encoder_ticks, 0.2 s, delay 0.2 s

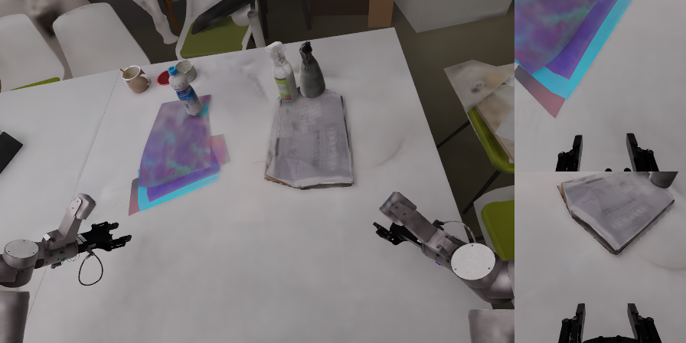R joints -17 40 20 -105 1 21 53, 434 -346 90, 66 41 -63, 66 -72 22, 53. L joints 5 47 -11 -104 3 46 -61, 442 372 93, 52 -30 -80, -62 -78 -10, 53. Camera 127 -216 853, 51 21 -83, 2 -97 -23
1852,2498,2278,855,2059,2286,2652,53,2109,2580,1918,860,2081,2571,1357,53

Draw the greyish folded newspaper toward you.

2092,2580,2006,896,1949,2390,2693,52,1826,2620,2234,974,2147,2596,1315,53
